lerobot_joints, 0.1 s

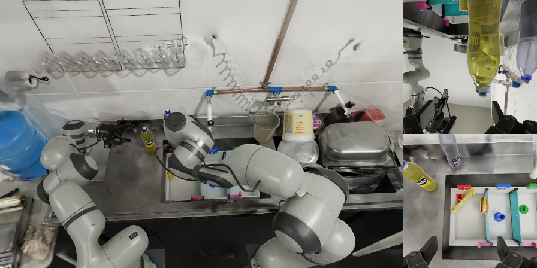R joints 18 -3 26 -123 -14 132 51, 444 79 314, 31 0 -95, 0 -100 0, 87. L joints 39 64 -19 -66 -52 67 -52, 611 338 209, -16 -99 1, 99 -16 -1, 86. Camera -122 16 1250, 56 -3 -83, -5 -100 0
{"right_j1.pos": 18.2, "right_j2.pos": -3.5, "right_j3.pos": 26.3, "right_j4.pos": -122.6, "right_j5.pos": -13.5, "right_j6.pos": 131.9, "right_j7.pos": 51.2, "right_grip.pos": 99, "left_j1.pos": 39.2, "left_j2.pos": 63.9, "left_j3.pos": -18.9, "left_j4.pos": -65.9, "left_j5.pos": -52.4, "left_j6.pos": 67.3, "left_j7.pos": -51.7, "left_grip.pos": 98}

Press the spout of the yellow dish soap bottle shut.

{"right_j1.pos": 18.2, "right_j2.pos": -3.5, "right_j3.pos": 26.3, "right_j4.pos": -122.6, "right_j5.pos": -13.5, "right_j6.pos": 131.9, "right_j7.pos": 51.2, "right_grip.pos": 99, "left_j1.pos": 39.1, "left_j2.pos": 63.6, "left_j3.pos": -18.8, "left_j4.pos": -65.5, "left_j5.pos": -52.2, "left_j6.pos": 67.2, "left_j7.pos": -51.8, "left_grip.pos": 98}
